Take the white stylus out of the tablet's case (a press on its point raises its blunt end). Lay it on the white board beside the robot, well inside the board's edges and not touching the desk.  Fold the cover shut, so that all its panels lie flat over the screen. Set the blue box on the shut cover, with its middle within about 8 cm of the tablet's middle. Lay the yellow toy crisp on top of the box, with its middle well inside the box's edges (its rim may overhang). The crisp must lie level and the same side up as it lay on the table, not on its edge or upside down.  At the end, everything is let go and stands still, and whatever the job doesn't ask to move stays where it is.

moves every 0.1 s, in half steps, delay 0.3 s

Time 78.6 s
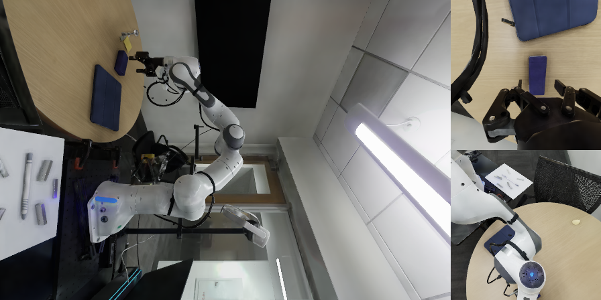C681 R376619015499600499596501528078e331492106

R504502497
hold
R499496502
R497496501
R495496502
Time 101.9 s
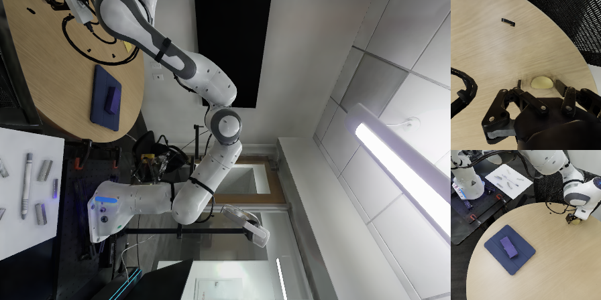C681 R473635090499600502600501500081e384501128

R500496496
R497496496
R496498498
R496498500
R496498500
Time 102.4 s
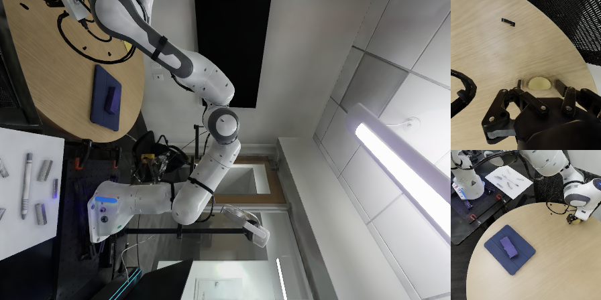C681 R474636089500600501600500498081e385503128

R496498500
R497498501
R496498503
R496498503
R496498503
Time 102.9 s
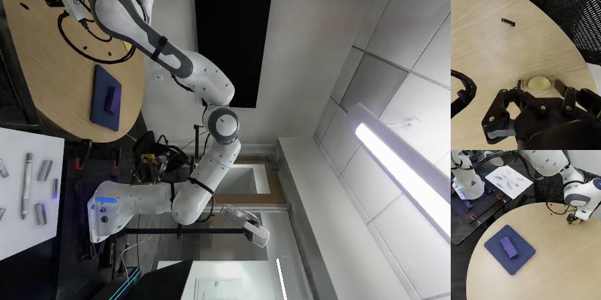C681 R474636089500600500600500499081e385503128

R496498503
R496498503
R496498503
R496498503
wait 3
R498496499
R500496500500500500460
R500498500500500500460
R498498499500500500460
R498500499500500500460
R500500500500500500460
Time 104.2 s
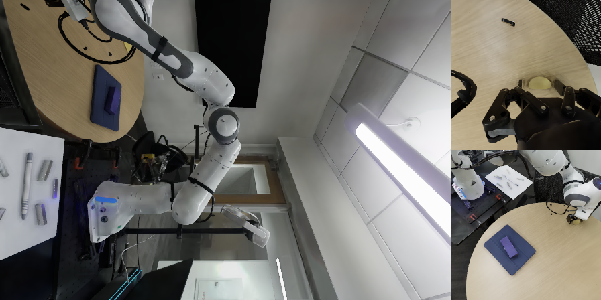C681 R474635089499600500600501499068e385503128

R497502501500500500460
R500502500500500500460
R500502500500500500460
hold
hold
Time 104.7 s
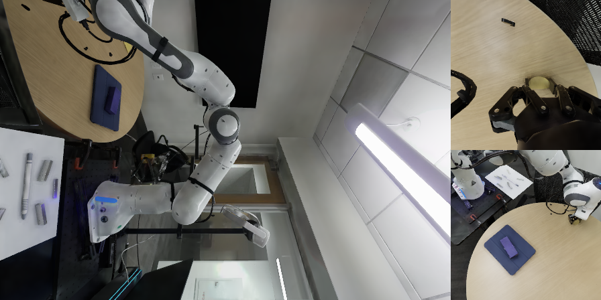C681 R474635089499600500600501499051e384502128

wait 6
R498472499
R494442499
R481410498
R468388498
R438404500
R413428501
R398454505505500503490
R394474505506498501490
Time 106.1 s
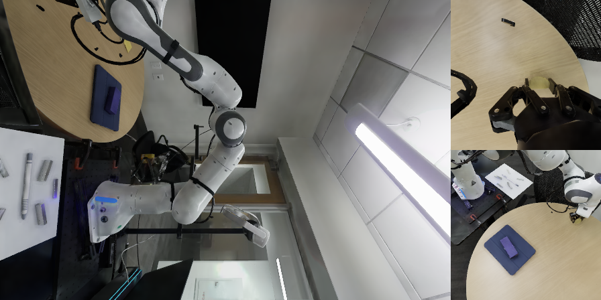C681 R472624086501600498600499498051e380494129

R398482505505496498490
R401486504505496498490
R430486507506496496490
R433484506504496495490
R432482503504496495490
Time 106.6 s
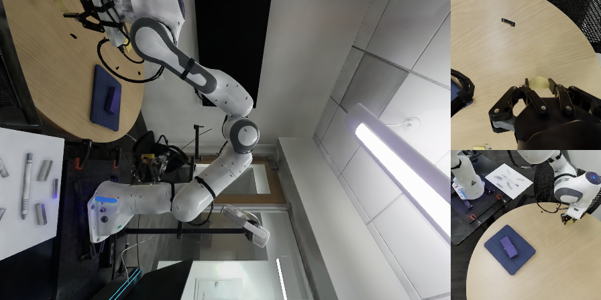C681 R453620084498600499600502497051e371483129

R420482500504496495490
R440482501504496495490
R436482499503496495490
R433482497503496495490
R422482497
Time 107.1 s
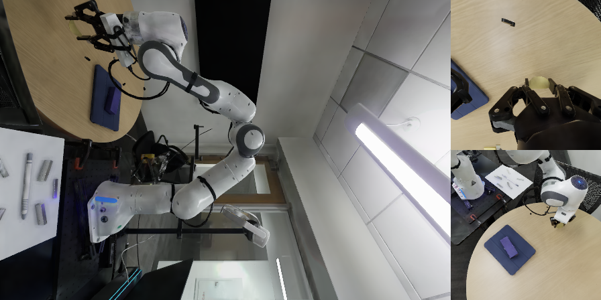C681 R437620083497600499600503497051e364477129

R440482496
R437480493
R434482491
R424482488
R441482490
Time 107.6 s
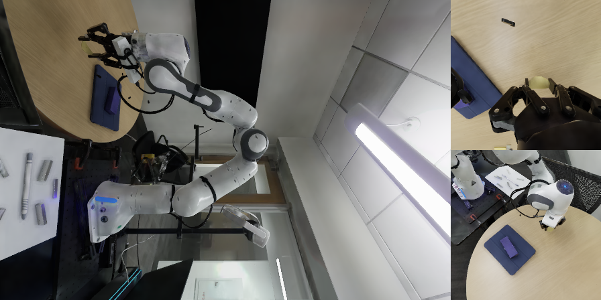C681 R424620082498600500600502498051e357472130

R437482488
R433482486
R424482484
R441482485
R437482484
